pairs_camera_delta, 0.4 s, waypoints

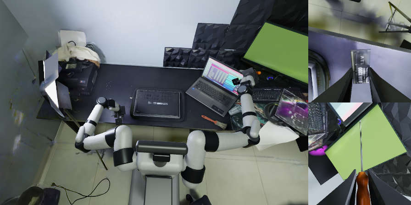R 654 -190 1092, 67 -36 65, -43 -90 -6, 19. L -258 105 1269, 1 52 86, -98 15 -8, 26. Camera 1191, 1 -52 -85

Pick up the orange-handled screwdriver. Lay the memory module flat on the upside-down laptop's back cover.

R: position x=-1 y=+0 z=+0 rotation rx=+0.0 ry=+0.0 rz=-0.1 grip=-19 | L: position x=+36 y=-54 z=-42 rotation rx=+0.6 ry=-1.1 rz=+0.5 grip=-26
